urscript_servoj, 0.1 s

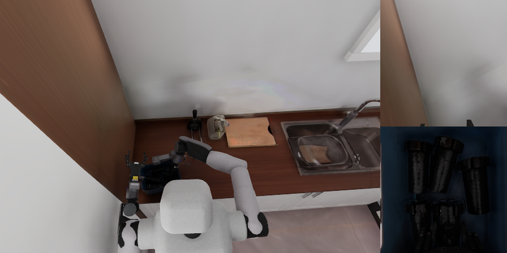R joints 67 6 -86 -64 20 44 64, 383 109 50, -22 32 -92, 97 14 -18, 42. L joints 39 12 -10 -133 1 -17 -2, 383 257 342, 93 -11 34, 0 -96 -29, 70. Camera -112 15 1281, 57 -4 -82, -7 -100 0
servoj([1.1749, 0.1086, -1.5097, -1.1111, 0.3538, 0.7642, 1.1198]) # right
rq_move(102) # right
servoj([0.6812, 0.2010, -0.1740, -2.3208, 0.0197, -0.2978, -0.0353]) # left
rq_move(0) # left

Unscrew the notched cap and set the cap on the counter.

servoj([1.1870, 0.1907, -1.4410, -1.2225, 0.3819, 0.7083, 1.1051]) # right
rq_move(255) # right
servoj([0.7252, 0.1907, -0.1663, -2.2926, 0.0793, -0.3939, -0.0153]) # left
